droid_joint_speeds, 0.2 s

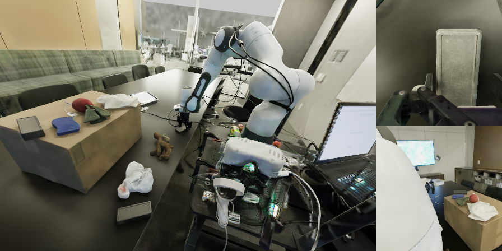R joints -52 57 9 -113 -42 164 -69, 413 -335 22, -5 -3 -100, -88 47 3, 77. Camera 195 564 627, 17 -84 -52, -95 -29 15

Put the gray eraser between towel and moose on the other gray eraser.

[0.01, -0.05, -0.01, -0.06, -0.01, 0.02, 0.01, 0.57]
